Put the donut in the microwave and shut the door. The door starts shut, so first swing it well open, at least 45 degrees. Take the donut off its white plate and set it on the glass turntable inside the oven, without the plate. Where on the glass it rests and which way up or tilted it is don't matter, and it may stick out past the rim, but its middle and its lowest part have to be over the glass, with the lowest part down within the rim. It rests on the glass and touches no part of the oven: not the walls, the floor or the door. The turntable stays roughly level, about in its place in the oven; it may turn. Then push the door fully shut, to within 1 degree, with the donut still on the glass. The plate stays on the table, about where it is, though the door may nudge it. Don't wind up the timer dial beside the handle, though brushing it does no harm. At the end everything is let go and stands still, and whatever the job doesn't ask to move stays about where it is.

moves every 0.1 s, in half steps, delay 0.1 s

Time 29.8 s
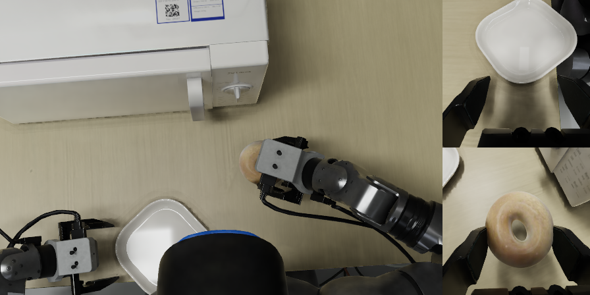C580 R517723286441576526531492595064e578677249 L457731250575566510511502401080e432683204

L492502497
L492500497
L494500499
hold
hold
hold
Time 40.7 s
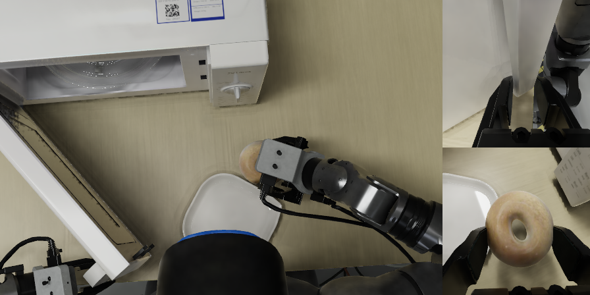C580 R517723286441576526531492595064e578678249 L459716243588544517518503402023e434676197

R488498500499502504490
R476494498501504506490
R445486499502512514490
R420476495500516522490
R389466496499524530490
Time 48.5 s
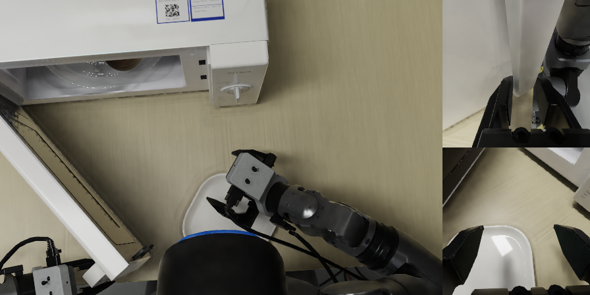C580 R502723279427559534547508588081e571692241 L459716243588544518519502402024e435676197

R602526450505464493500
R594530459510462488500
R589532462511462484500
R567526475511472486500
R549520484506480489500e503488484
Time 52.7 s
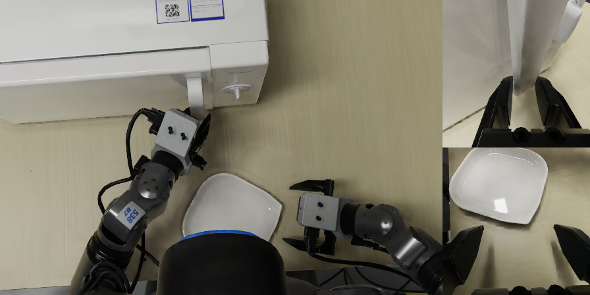C580 R527731266426566512517501599081e582675228 L492715306542545579589500453024e453708237

L501494504
L501494504
L501494504
L501494504
L501494504
L501494506504498503490
L502492511
L503494509
L503492507
L503492507
L503492507
L503492507
L503492507
L503490507
L503492507
L503492507504500501522
L503490507504500501522
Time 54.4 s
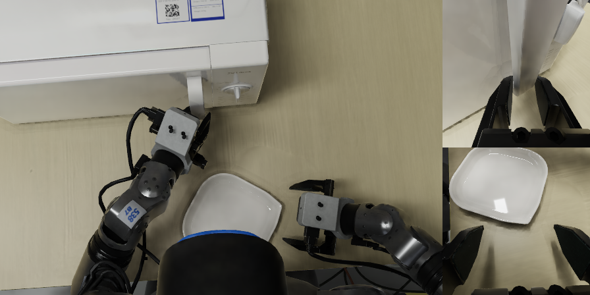C580 R527731266426566512517501599081e582675228 L492716306541546579589500454025e453708237

L503488507506500501518
L509472510511500498500
L509474510511500498500
L505484507506500499500
L504492503
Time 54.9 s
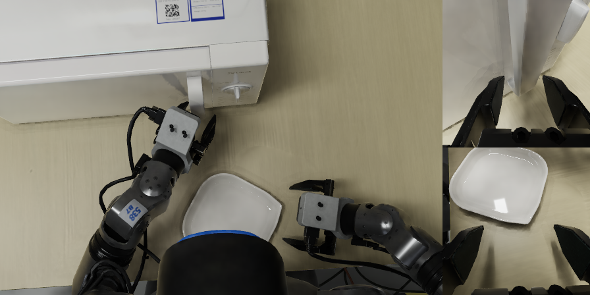C580 R527731266426566512517501599081e582675228 L492715307540546579589501455045e454708237

L496494487
L488494474
L469494446
L456490426500502498500
L434478422503508496500
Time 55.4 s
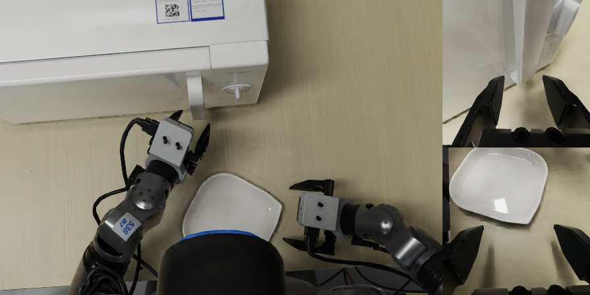C580 R527731266426566512517501599081e582675228 L488715301539546580590502456045e451707231

L418462433509512493500
L407454448513514492500
L408450456513514492500
L420452470515510494500
L429462478513508496500
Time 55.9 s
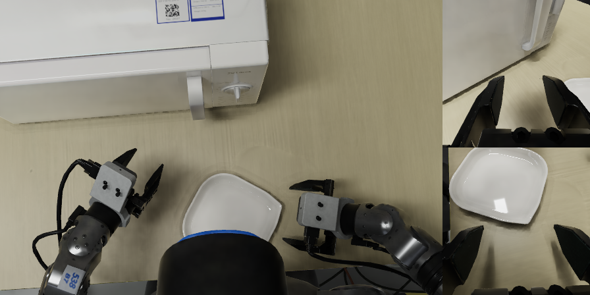C580 R527731266426566512517501599081e582675228 L470710286547542577585500448045e439695209

L450474485509504497500e489462468
L463484490e489468480
L481492495
L488498498
L492502497
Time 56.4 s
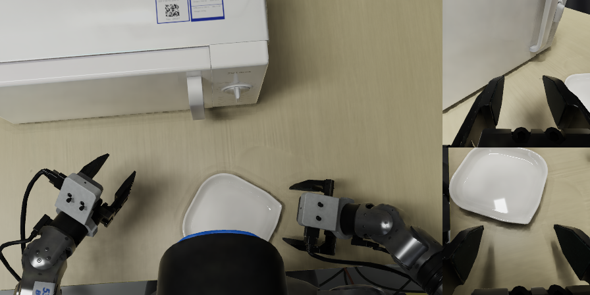C580 R527731266426566512517501599081e582675228 L462705283550537578584502445045e437689202

L494504497
L494504497
L494504497
L494504497
L496502499
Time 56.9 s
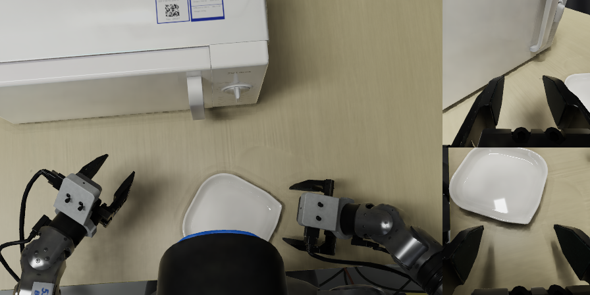C580 R527731266426566512517501599081e582675228 L462705283550537578584502446045e437689202

hold
hold
hold
R496510499
R490518500
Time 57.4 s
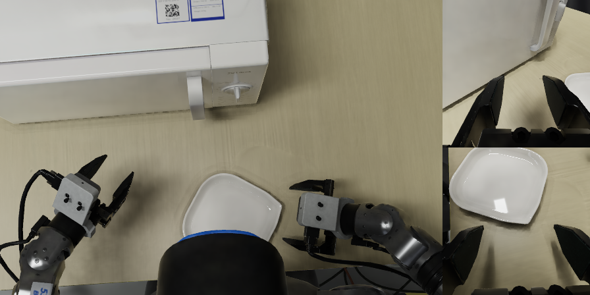C580 R527731266426566512517500599081e582676229 L462705283550537578584501446045e437688202

R484532501
R482542499
R474534496
R471520493
R459510491496502497500
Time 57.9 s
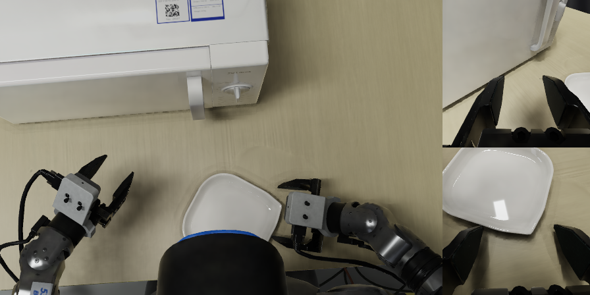C580 R522737267426566512517500599081e580682229 L462705283550537578584501446045e437688202

R447502489498504500500
R443502488
R443500490500504500500
R444502497
R443502501498502500500
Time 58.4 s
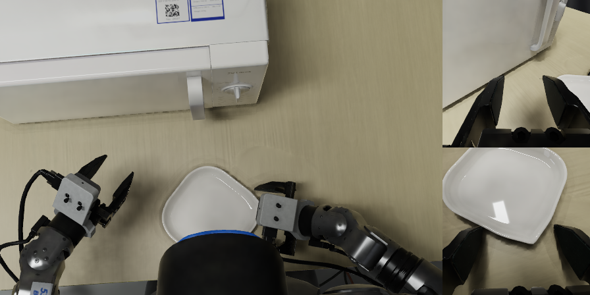C580 R510737267426566515520501598081e575689232 L462705283550537578584501446045e437688202

R444502505498502498500
R446502507498504498500
R452502510e461536514
R458502511
R470504507498502498500
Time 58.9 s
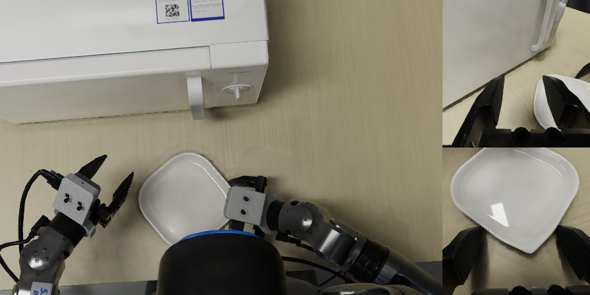C580 R498737270426566516523501597081e568696235 L462705283550537578584501446045e437688202

R483506505
R490504498
R494502499
R494500497
R492498497
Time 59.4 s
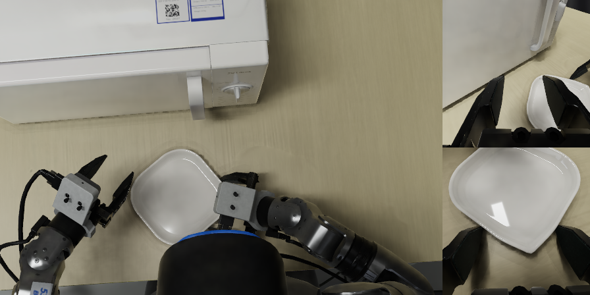C580 R497738271428567516524502597081e565699237 L462705283550537578584501446045e437688202

R492498497
R492498497
R494498497
R496498499
R496498499
hold
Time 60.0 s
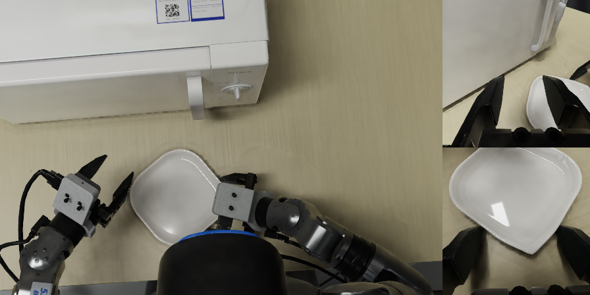C580 R496738270428567516523502597081e565698237 L462705283550537578584501446045e437688202

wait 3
R514492498
R527488494
R556466493
R574446494
R569434497
R556432505501500506500
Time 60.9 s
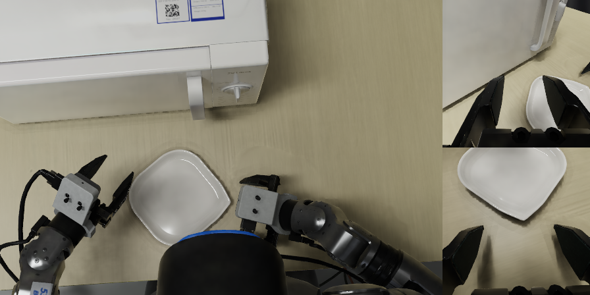C580 R507733269429569516523501597081e572692233 L462705283550537578584501446045e437688202

R537448506501500506500
R527464507
R512480504
R508490503
R504498501
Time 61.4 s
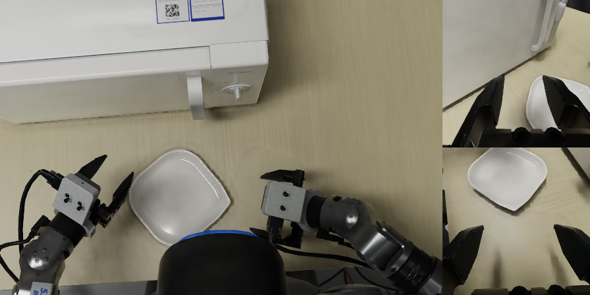C580 R514724270427566517523500597081e578685230 L462705283550537578584501446045e437688202

R504500499
R504500499
R504500499
hold
hold
hold
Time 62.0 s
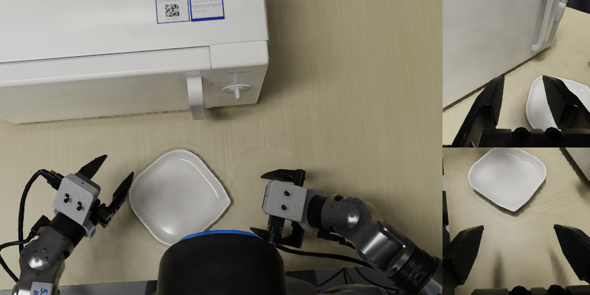C580 R514724270427566517523501597081e578685230 L462705283550537578584501446045e437688202

hold
hold
hold
hold
hold
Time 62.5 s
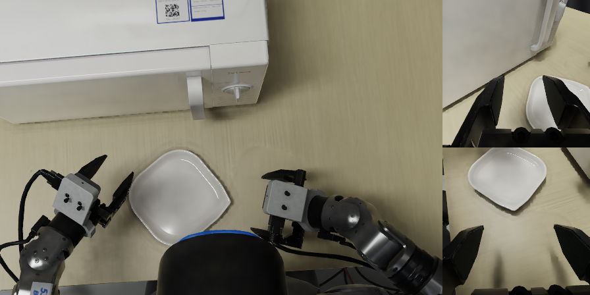C580 R514724270427566517523501597081e578685230 L462705283550537578584501446045e437688202

hold
hold
hold
hold
hold
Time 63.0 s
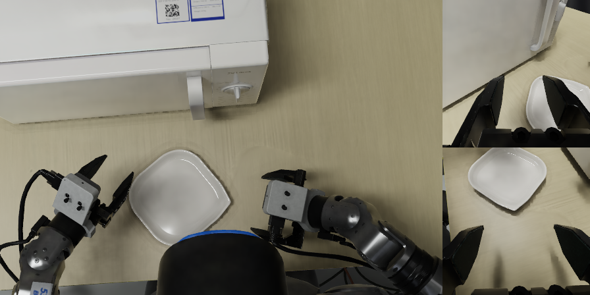C580 R515724270427566517523501597081e578684230 L462705283550537578584501446045e437688202

hold
hold
hold
hold
hold
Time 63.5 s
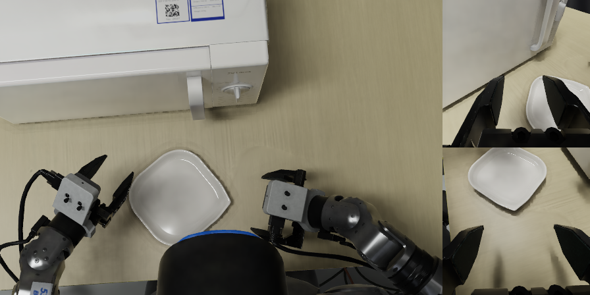C580 R515724270427566517523501597081e578684230 L462705283550537578584501446045e437688202

done
